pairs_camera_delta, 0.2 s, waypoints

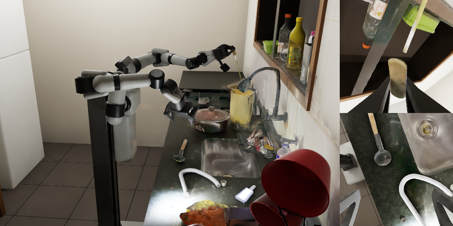R 56 35 1479, 18 71 67, 90 16 -41, 90. L 351 -360 1879, 87 -31 37, -34 15 93, 18. Base. Camera 785, 0 -94 -34

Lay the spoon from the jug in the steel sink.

R: position x=+0 y=+0 z=+0 grip=-1 | L: position x=+2 y=+6 z=+3 rotation rx=+0.0 ry=-0.3 rz=+0.6 grip=-18 | base forward=+0 left=+0 turn_left=+0.0
